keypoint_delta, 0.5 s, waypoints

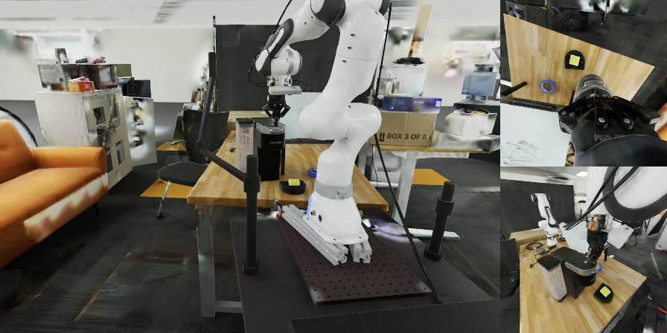R 118 233 1321, 0 100 8, -98 1 -21, 0. Camera 556, 0 32 95, 100 0 0

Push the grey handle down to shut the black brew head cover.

R501503496501500503493500501
